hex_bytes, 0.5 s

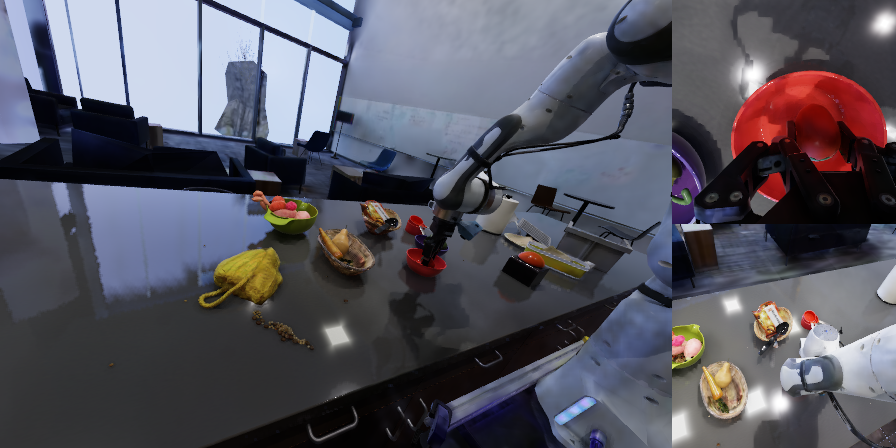R 415 381 721, 1 100 -2, -69 -1 -72, 38. Camera 425, 9 40 91, 98 -22 0

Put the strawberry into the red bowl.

80A7FF81E7F180D7FF42A
